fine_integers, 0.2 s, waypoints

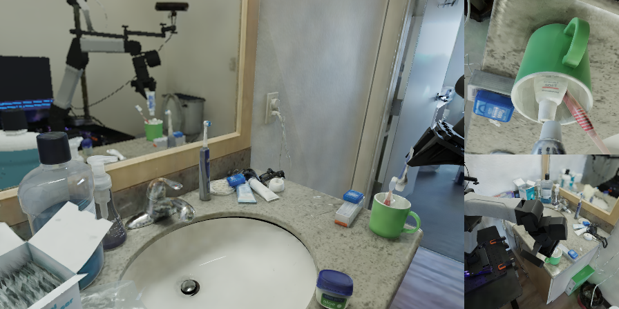R 391 -254 196, 43 7 -90, -38 92 -11, 32. Camera 244 434 396, 68 -65 -34, -68 -73 4
39088,-25384,19573,-5511,26362,-294,3159

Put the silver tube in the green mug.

38699,-25934,18151,-5513,26603,-68,2671
